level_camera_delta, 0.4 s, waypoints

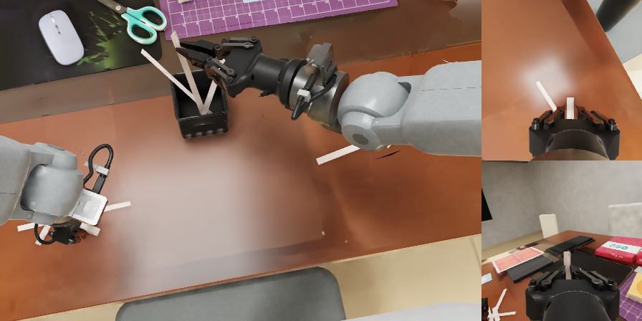R -86 834 436, -88 23 42, 45 14 88, 12. L -262 1045 206, 0 100 0, -33 0 -94, 22. Camera 1061, 0 95 30, 100 0 0

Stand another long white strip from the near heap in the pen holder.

R499538497500500500518 L500504500500500500499
